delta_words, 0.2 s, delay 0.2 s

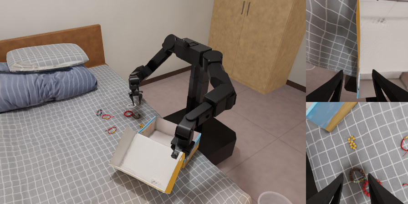R -119 950 1364, 10 89 -44, -98 1 -21, 42. L 142 860 792, -1 100 7, -86 -5 50, 49. Camera 1097, 0 56 83, 100 0 0

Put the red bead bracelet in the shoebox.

R left 68 down 81 away 70 tipaway 4 ccw 8 tipleft 2 open 57 L right 0 open 1
